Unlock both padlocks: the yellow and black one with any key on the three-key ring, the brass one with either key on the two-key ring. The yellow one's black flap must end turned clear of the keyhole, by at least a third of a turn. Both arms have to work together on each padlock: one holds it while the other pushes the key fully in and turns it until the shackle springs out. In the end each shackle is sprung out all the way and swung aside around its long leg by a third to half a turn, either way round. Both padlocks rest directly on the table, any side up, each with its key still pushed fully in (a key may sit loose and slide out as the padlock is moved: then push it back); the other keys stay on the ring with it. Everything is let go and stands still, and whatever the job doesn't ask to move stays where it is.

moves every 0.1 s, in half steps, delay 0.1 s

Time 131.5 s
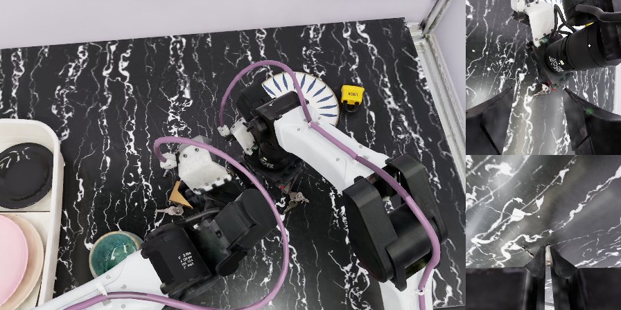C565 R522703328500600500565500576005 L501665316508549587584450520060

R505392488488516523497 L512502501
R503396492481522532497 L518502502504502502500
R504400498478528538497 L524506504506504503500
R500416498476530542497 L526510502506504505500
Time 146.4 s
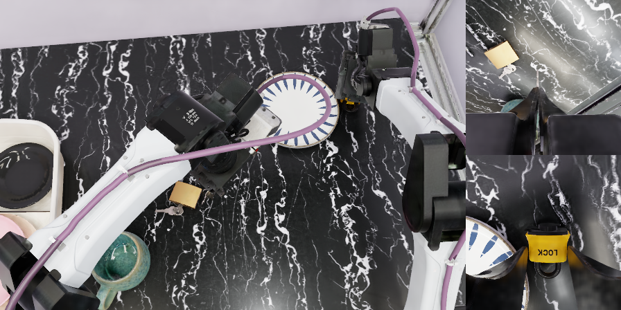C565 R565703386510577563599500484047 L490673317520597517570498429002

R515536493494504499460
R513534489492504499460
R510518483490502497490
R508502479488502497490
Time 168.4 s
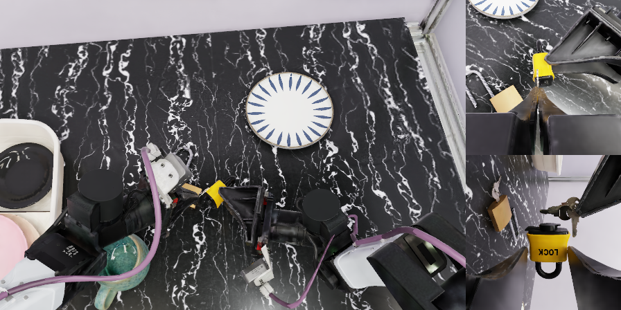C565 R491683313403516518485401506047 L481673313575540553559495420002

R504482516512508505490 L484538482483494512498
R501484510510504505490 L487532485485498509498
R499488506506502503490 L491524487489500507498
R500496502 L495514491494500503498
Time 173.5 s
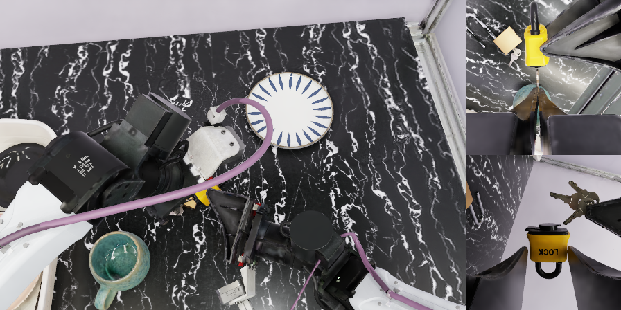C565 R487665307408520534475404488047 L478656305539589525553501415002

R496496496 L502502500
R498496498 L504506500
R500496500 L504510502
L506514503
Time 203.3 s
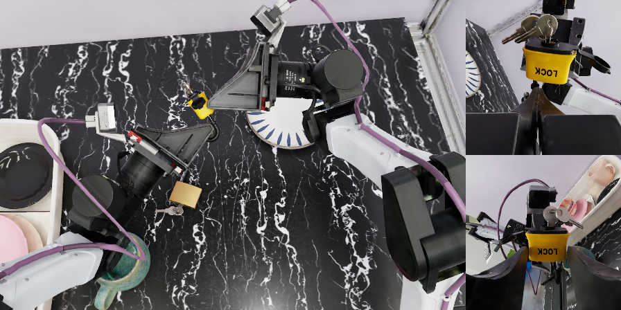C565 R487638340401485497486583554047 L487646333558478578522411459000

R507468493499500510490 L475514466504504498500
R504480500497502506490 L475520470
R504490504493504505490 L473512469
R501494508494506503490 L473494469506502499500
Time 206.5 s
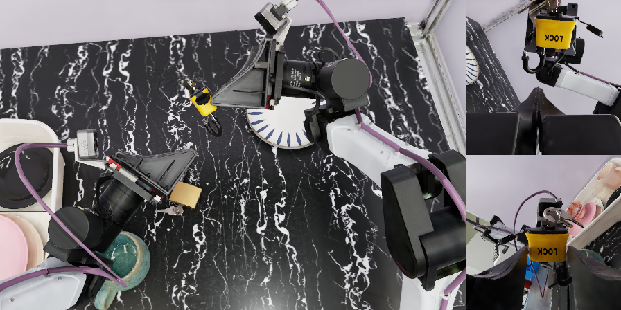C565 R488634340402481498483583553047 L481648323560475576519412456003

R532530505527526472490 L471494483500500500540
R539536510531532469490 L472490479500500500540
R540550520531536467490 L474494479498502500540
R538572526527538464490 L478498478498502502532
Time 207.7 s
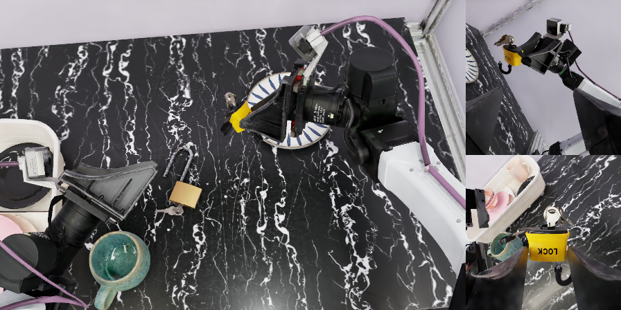C565 R503651341408522532538547580047 L466641314558471576519413454086

R534600505519482446490 L478508480494504503500
R532610505517480445490 L478508482494504503500
R532616503513478445490 L480512482492504503500
R530614499513478445490 L478512482490504503500
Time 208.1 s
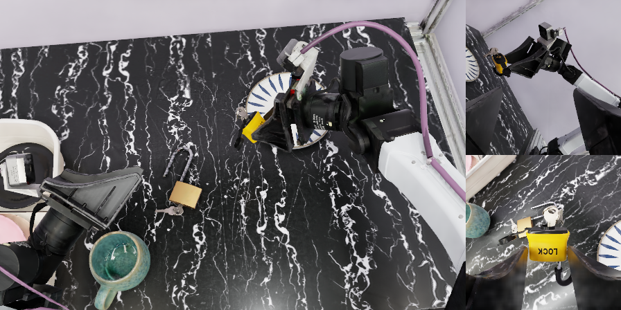C565 R508662342415542532544526586047 L461639311558471576519414453086

R526608498513478445490 L478512482490504501500
R524606498515476447490 L478512482490504501500
R516608497512478457490 L481516484490504501500
R513614495509480465490 L485518487490506503500
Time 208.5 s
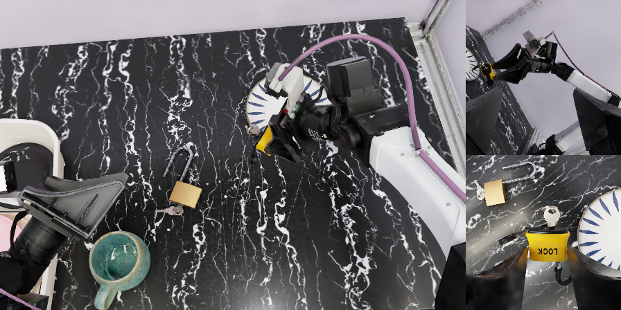C565 R514677342428563530542505590047 L456637307557470576519414452086

R511618493505484472490 L487516489490506503500
R511608473500488482490 L494518495490504503500
R510590459501490492490 L502520498490504501500
R509564443500490498490 L506522503490504501500
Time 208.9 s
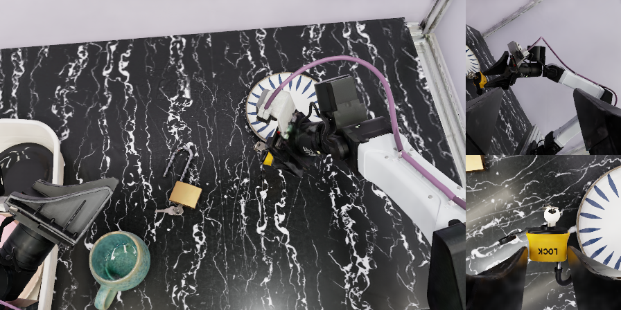C565 R518690339436571528540499592047 L454637306558470576519414452086

R508540434504490504490 L506522505490504501500
R502512436509492507490 L503520506490502501500
R498502440511492509490 L503520506490502501500
R490502457507492509490 L503518508492500501500
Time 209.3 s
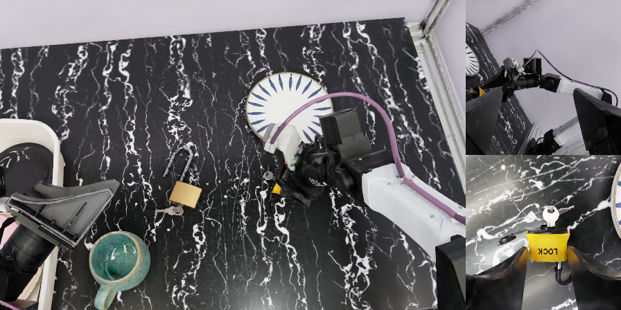C565 R522698326437573528539499592047 L454638305559472576518413454086

R485506462503492506490 L503514506494500501500
R483512466500494504490 L502508504
R485514462498494504490
R485516464496494502490
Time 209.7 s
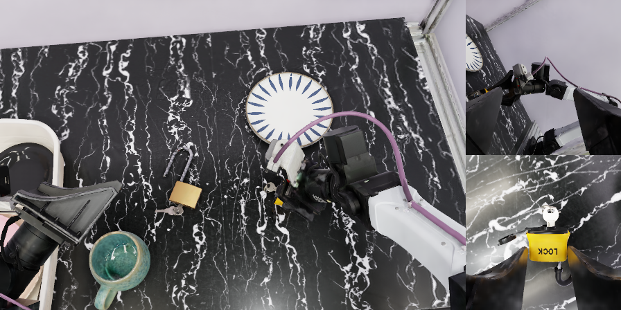C565 R522698320437573528537496593047 L454640306559475577519412457086

R484516472494496499490
R484518478494496499490
R484522482492496497490
R485524485492498497490
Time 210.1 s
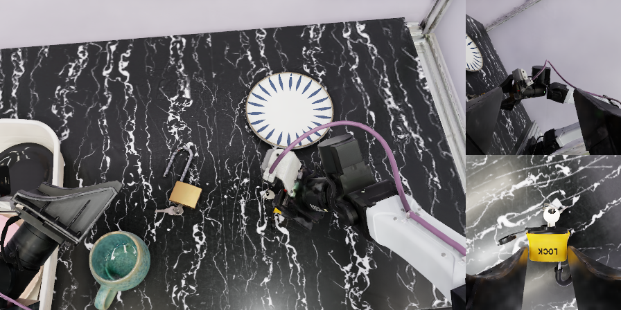C565 R521699318439574528537495593047 L454640306559475577519412457086

R487526487490498497490
R487528487490498499490
R489530489490496501490
R489530489490496501490
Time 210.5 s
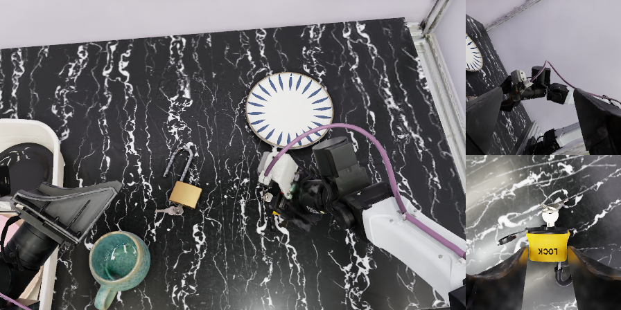C565 R521700318441576528537494593047 L454640306559475577519412457086

R489528489490496503490
R489526487492496503490
R489524489492496503490
R489524487492496503490
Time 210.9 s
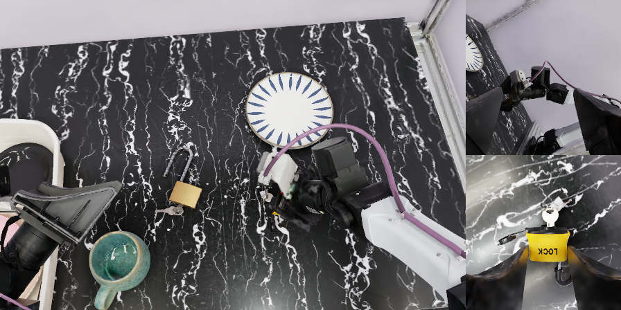C565 R521701318441576528537494593047 L454640306559475577519412456086

R487522487492496503490
R489520487492496503490
R491514489492496503490
R493506493496498504490
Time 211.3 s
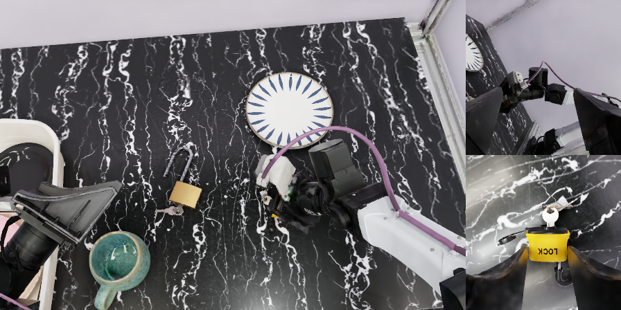C565 R520703317441576527536495593047 L454640306559475577519412456086

R495506491494498501490
R499504492
R501504492
R501504492
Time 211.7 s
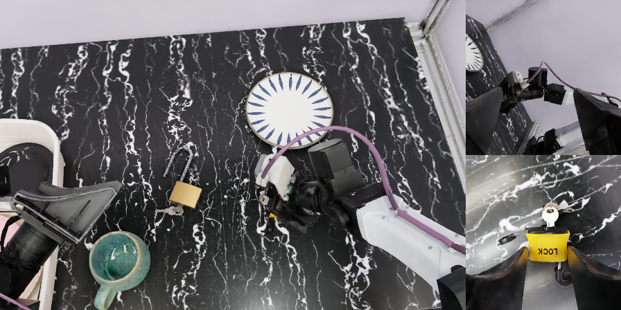C565 R520703317440575526536496593047 L454640306559475577519412456086

R503504492
R503504492
R503504492
R503504494
R503504494
R503504494
R503504494
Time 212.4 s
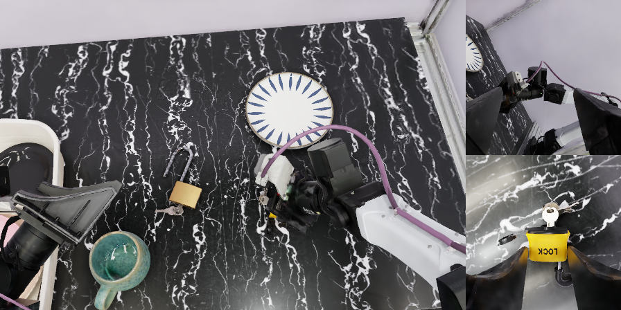C565 R519703317440576525536497593047 L454640306559475577519412456086

R503504494
R503504494
R503504494
R502504496
R502502496
R500502498500500500518
R498500500500500500518
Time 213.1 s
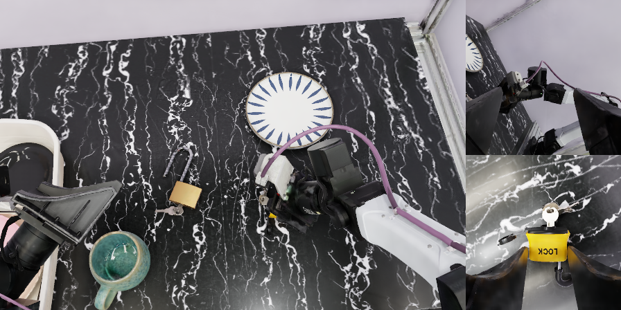C565 R519703317440576525536497593047 L454640306559475577519412456086

R498484500500500500517
R495464510
R496430518508502505500
R494398524512502505500
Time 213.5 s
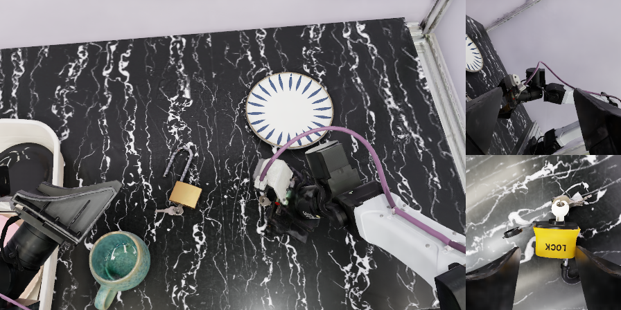C565 R520704313442579519535503594063 L454640306559475577519412456086

R492360525515502507525
R494336526515502507524
R496374518514502505518
R501422510508502505500
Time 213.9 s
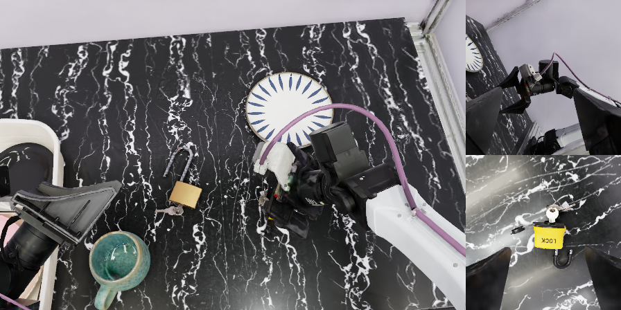C565 R519688316441577522535500594087 L454640306559475577519412456086

R504470500
R504484504
R499478514510502505500
R496476520512502505500
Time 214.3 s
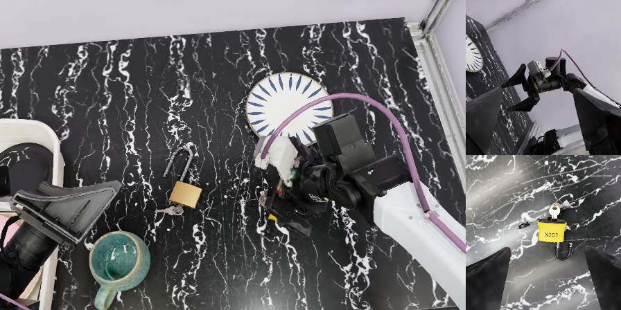C565 R520684314441578520535502594087 L454640306559475577519412456086

R496476520512500505500
R494476520512500505500
R494476518512500505500
R494480518510500505500
R497486514508500503500
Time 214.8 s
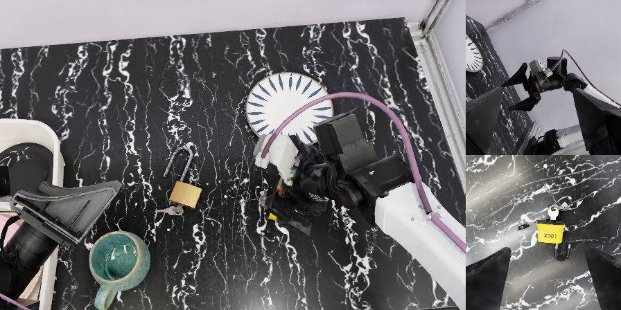C565 R519682315440577522534500594087 L454640306559475577519412456086

R499496510
R502502504
R502504502
R502504500
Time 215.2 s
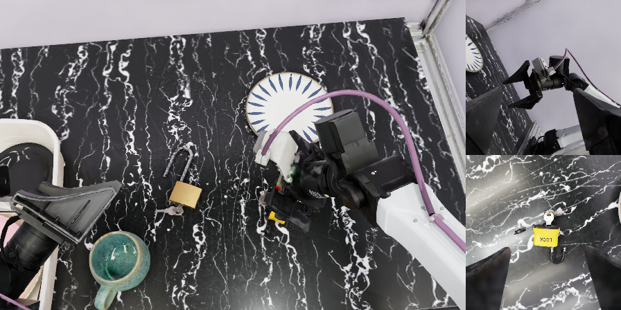C565 R518680317439576524534498594087 L454640306559475577519412456086

R502504500
R502504500
R502504500
R502504498
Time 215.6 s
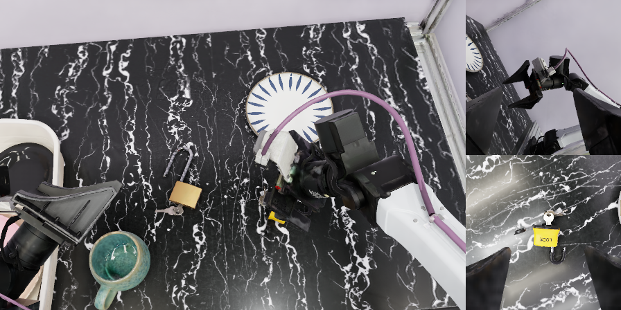C565 R518680317439576524534498594087 L454640306559475577519412456086

R502504498
R502504500
R502504500
R502504500
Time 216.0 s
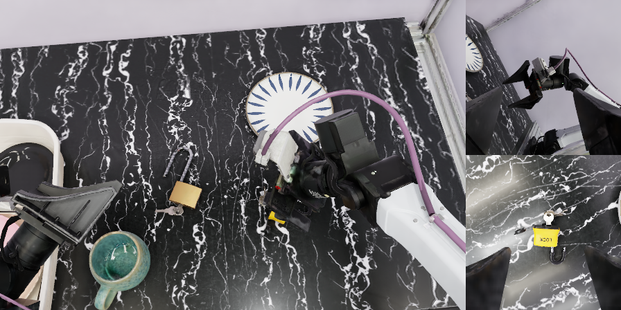C565 R518680317439576524534498594087 L454640306559475577519412456086

R502504498
R502504500
R502504500
R502504500
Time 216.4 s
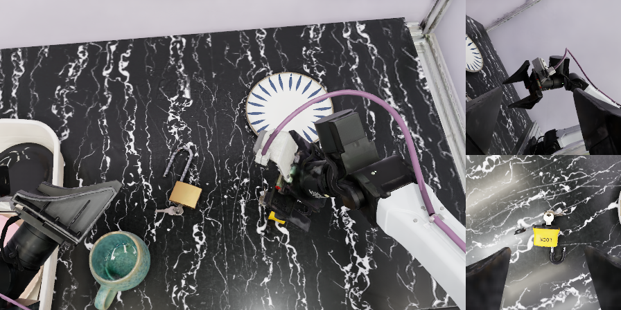C565 R518680317439576524534498594087 L454640306559475577519412456086

R502504498
done
